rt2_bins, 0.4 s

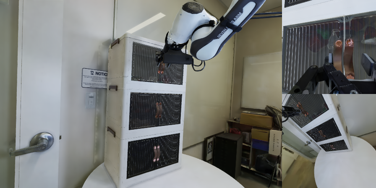R 715 17 682, 80 -42 -42, 46 89 -1, 54. Camera 136 565 532, 82 -57 -3, -57 -82 5

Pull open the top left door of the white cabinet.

0 133 124 125 128 128 128 97
